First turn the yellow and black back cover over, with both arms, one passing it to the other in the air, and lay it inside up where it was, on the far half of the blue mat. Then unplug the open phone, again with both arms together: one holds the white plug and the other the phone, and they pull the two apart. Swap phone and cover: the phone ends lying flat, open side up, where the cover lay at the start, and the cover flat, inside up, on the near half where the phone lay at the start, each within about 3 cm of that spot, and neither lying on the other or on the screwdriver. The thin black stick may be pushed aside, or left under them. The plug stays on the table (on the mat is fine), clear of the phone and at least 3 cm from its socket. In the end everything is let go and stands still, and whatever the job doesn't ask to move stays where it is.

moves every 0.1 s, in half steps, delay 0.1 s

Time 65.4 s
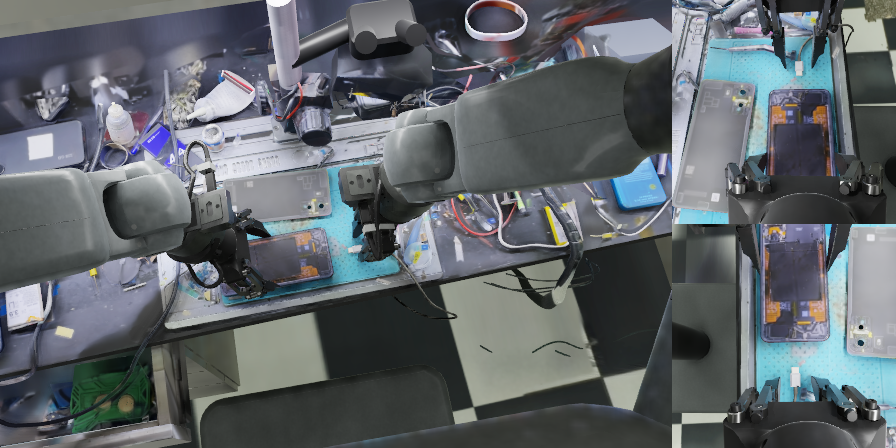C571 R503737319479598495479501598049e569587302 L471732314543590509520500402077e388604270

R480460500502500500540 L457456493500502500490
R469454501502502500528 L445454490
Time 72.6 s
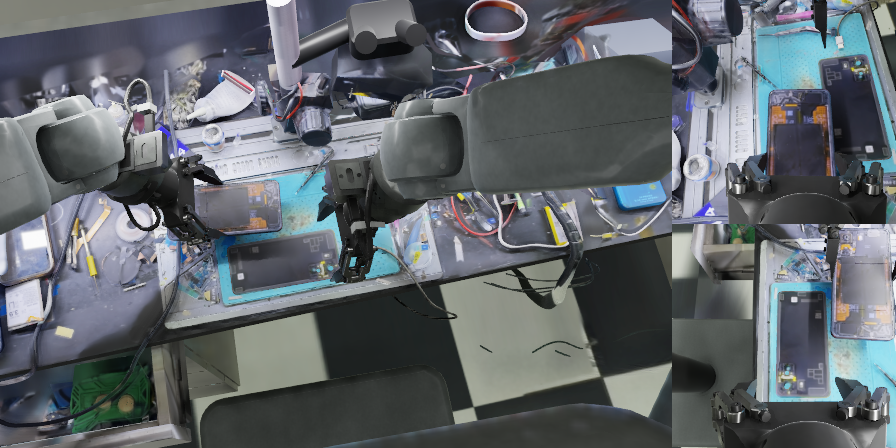C571 R495722314462592491478500598090e583586296 L459726333543590511510507401077e388602269

R565472502497504516500 L567514531
R545480502497502512500 L554518526498500500490
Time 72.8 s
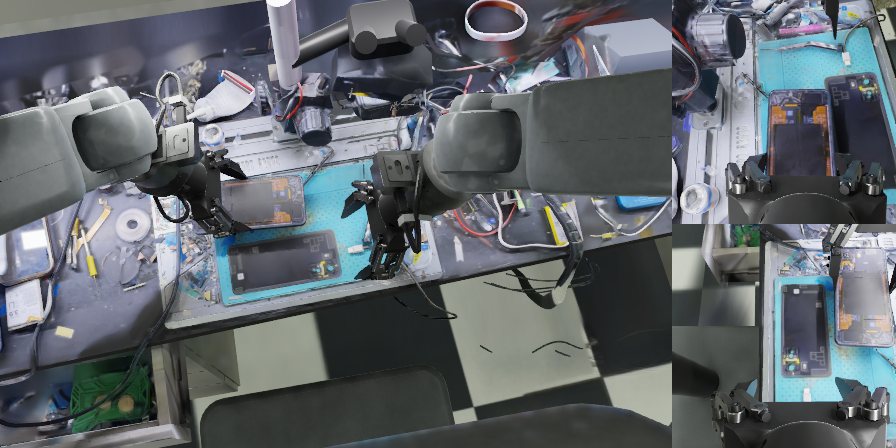C571 R502720314457590490479500598090e592586291 L466727336543590511510507401077e393604274

R531486501496502507500 L544524522e526534530
R516492501 L526530514e516534522
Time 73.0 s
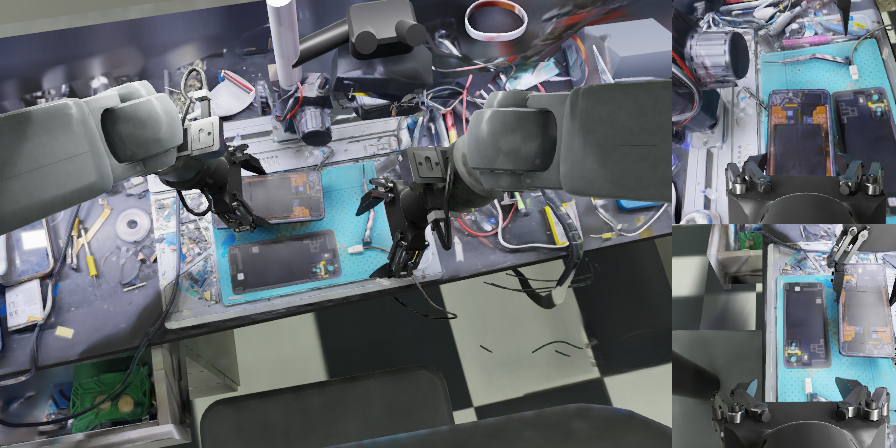C571 R504719314455589490479501598090e596586289 L471729337543590510510506401077e395606277

R507496504e516508493 L517530506
Re511508496 L507524506
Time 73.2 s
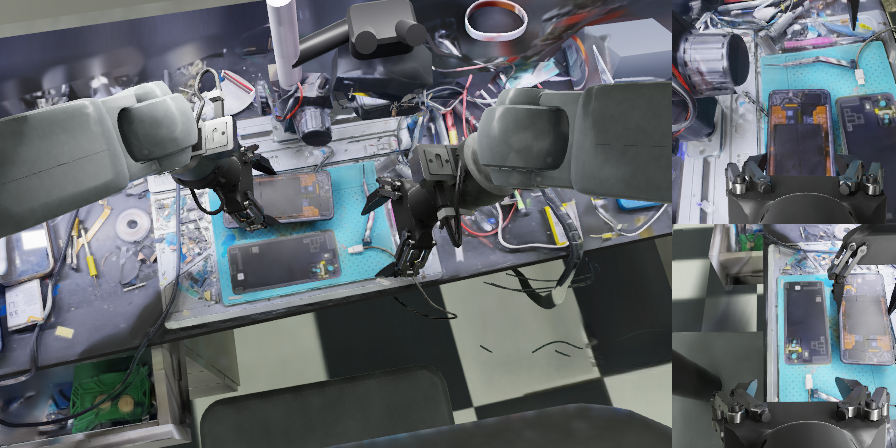C571 R506718314454588490480501598090e598587287 L474733338543590509510505401077e397610279

L503518505
L499510504
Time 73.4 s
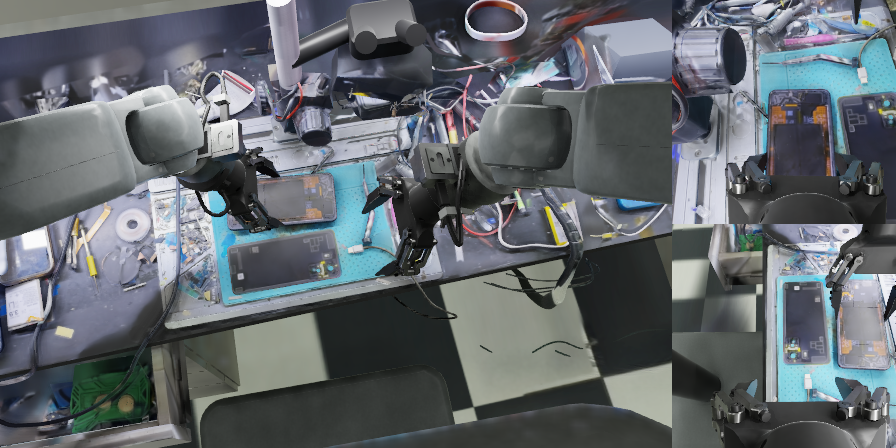C571 R506718314454588490480501598090e599587287 L474734338543590509510505401077e398611280

L498504502
L496502501
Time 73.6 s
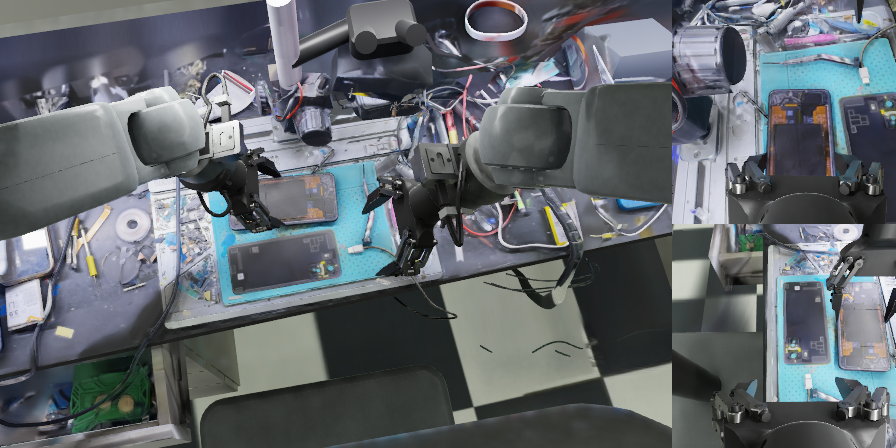C571 R506718314454588489480501598090e599587287 L475735339543590510510506401077e398611280

L496502501
L496502501
L496502501
L496502501
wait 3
L498502500500498502514
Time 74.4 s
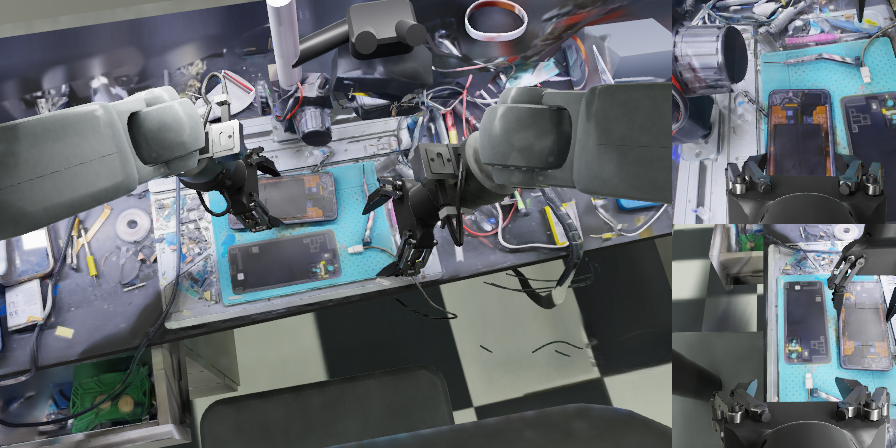C571 R506718314454588489480501598090e599587287 L474735339543590510510506401077e398611280

L498500498500498502513
L495486497500500500511
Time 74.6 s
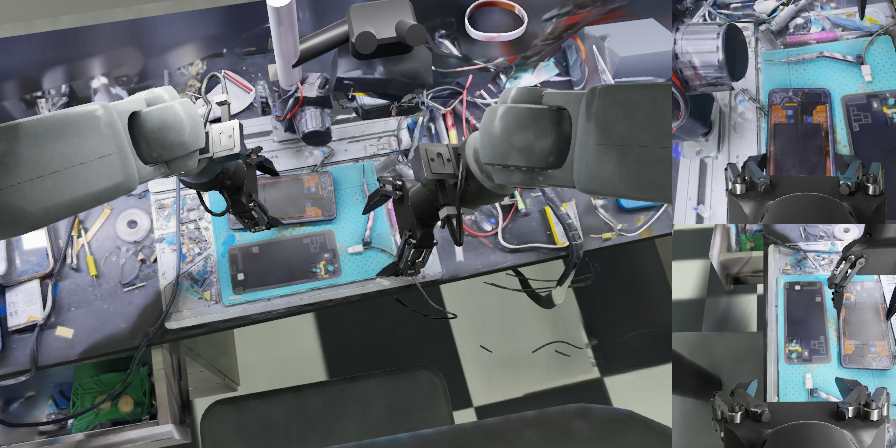C571 R506718314454588489480501598090e599587287 L474735339542590510511506401082e398611280

L491470496
L473458482
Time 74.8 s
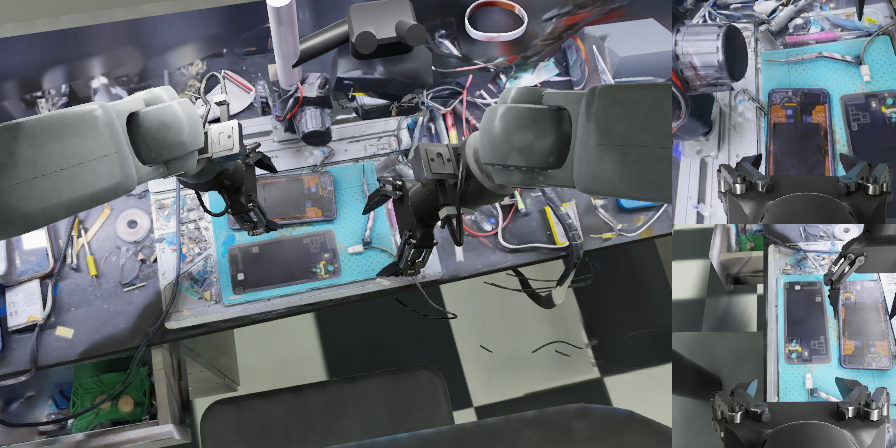C571 R506718314454588489480501598090e599587287 L473734339542590510511506401089e397610279

L462452467
L452456447502500500500
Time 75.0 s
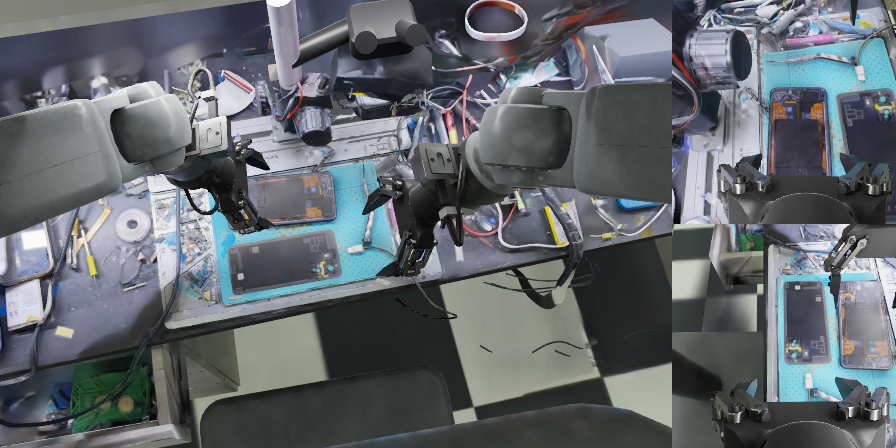C571 R506718314454588489480501598090e599587287 L470729337542590511511507401089e394607276

L447462433506500501500
L453470434
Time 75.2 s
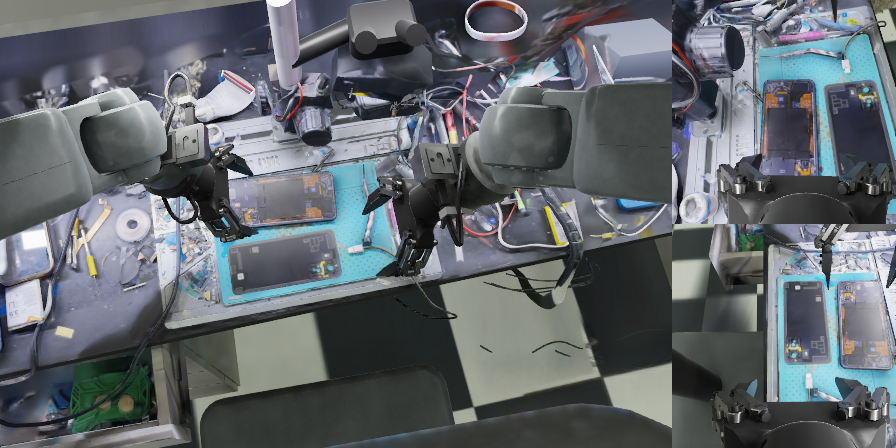C571 R506718314454588489480501598090e599587287 L462724330542590513511509401089e387602268

L463474443504502501500
L476480462
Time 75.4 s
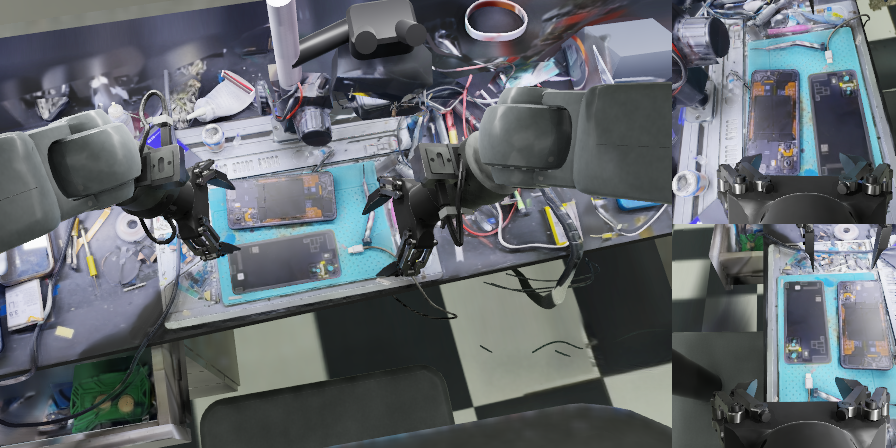C571 R506718314454588489480501598090e599587287 L458721325542590514511510401089e383600262

L484486472
L492492488e484504480
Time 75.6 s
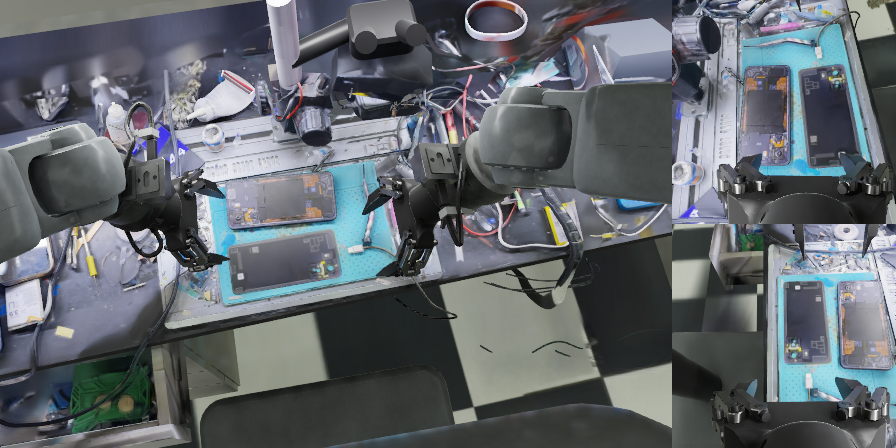C571 R506718314454588489480501598090e599587287 L456720322542590514510511401089e380599259

L497496493e490508490
L503498495
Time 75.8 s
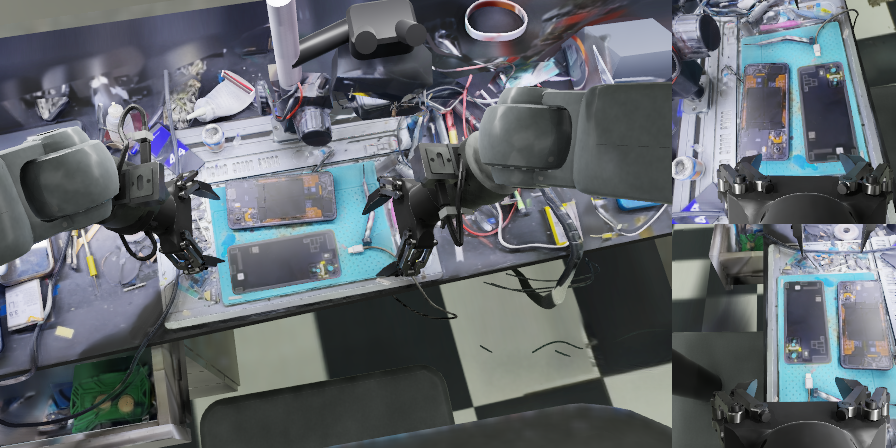C571 R506718314454588489480501598090e599587287 L456720322541590515511511401089e379599258

L503498497
L503498497
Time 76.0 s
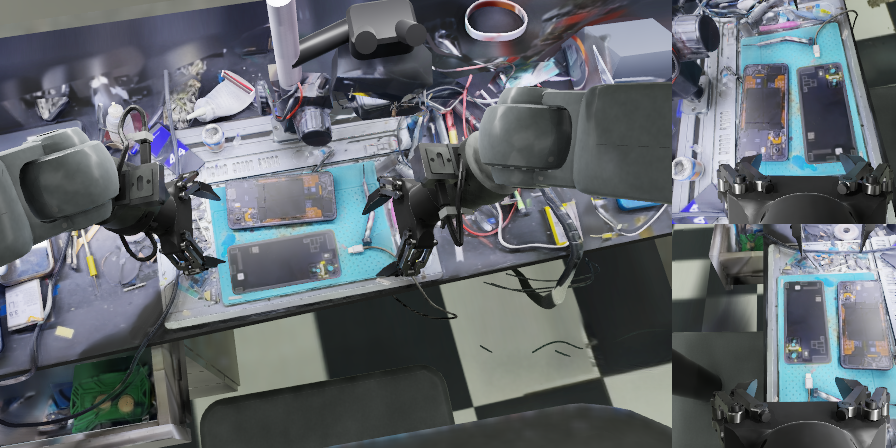C571 R506718314454588489480501598090e599587287 L456720321541590514510511401089e379599258

L503498497
hold
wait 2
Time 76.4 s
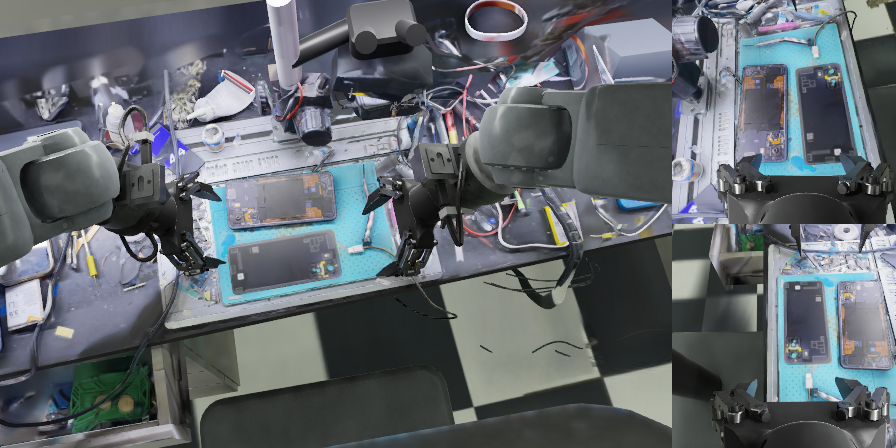C571 R506718314454588489480501598090e599587287 L456720321542590514510511401089e379599258

hold
hold
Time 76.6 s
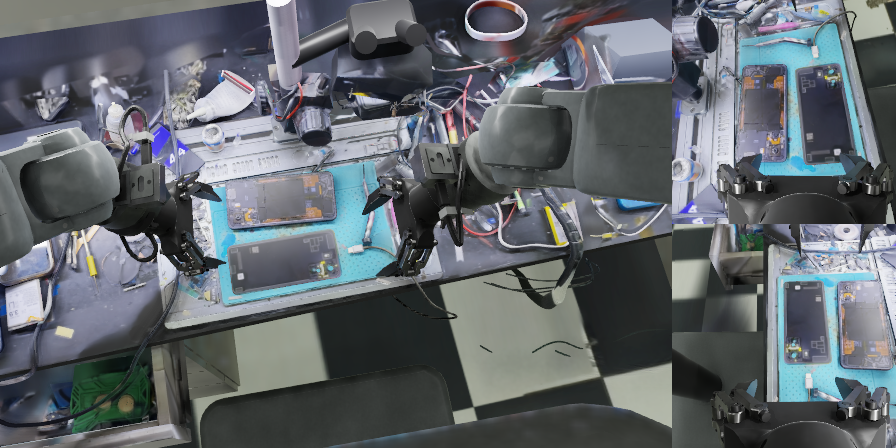C571 R506718314454588489480501598090e599587287 L456720321542590514510511401089e379599258

hold
hold
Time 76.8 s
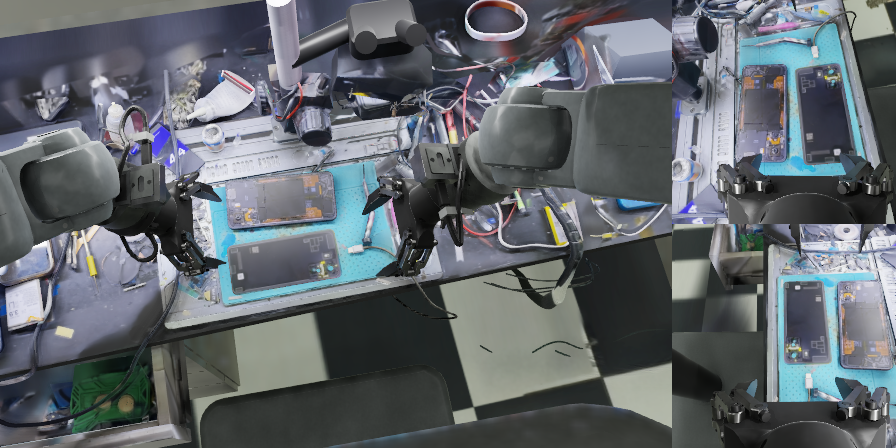C571 R506718314454588489480501598090e599587287 L456720321542590514510511401089e379599258

hold
hold
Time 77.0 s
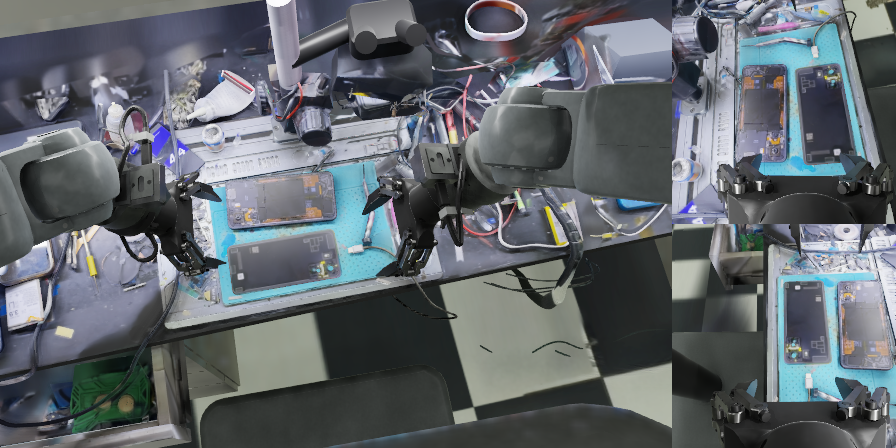C571 R506718314454588489480501598090e599587287 L456720321542590514510511401089e379599258

hold
hold
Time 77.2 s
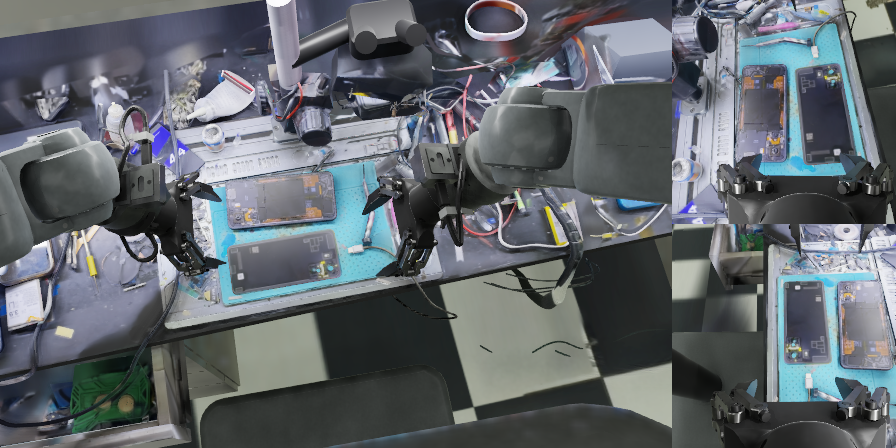C571 R506718314454588489480501598090e599587287 L456720321542590514510511401089e379599258

hold
hold
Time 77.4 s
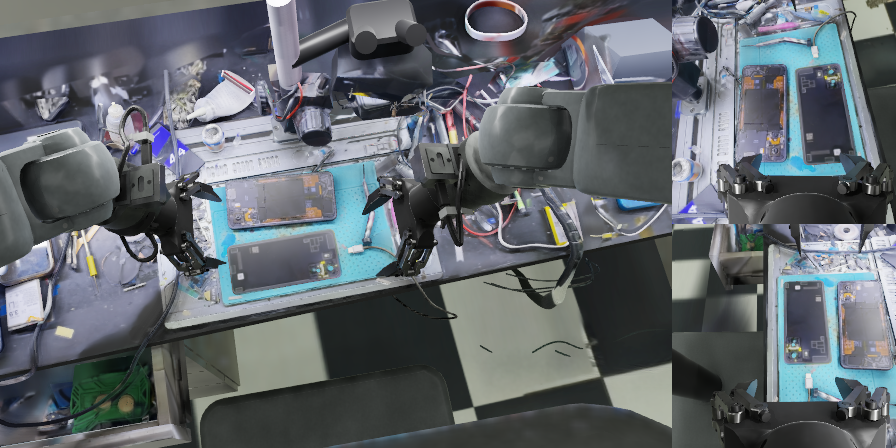C571 R506718314454588489480501598090e599587287 L456720321542590514510511401089e379599258

done
